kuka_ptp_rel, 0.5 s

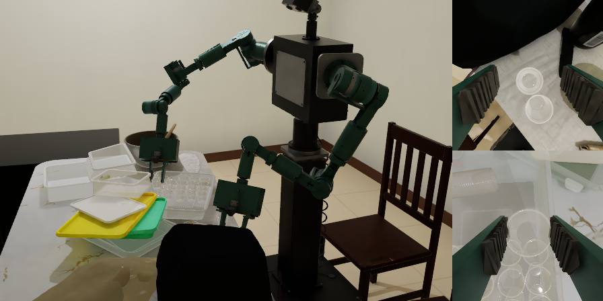R joints -32 67 22 -62 69 53 -15, 543 -113 109, 24 44 -87, 88 -47 0, 41. L joints 66 99 -72 -94 29 110 -66, 413 381 99, 35 32 -88, 68 -74 0, 63. Camera 902 1676 888, -32 -88 -34, -94 34 0

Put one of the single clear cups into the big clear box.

R: PTP_REL {A1 -0.02, A2 1.46, A3 0.64, A4 2.70, A5 0.63, A6 -0.17, A7 -2.36}
R: GRIP(39.3)
L: PTP_REL {A1 -0.39, A2 -1.10, A3 0.43, A4 1.16, A5 -2.66, A6 0.00, A7 -2.53}
L: GRIP(62.4)
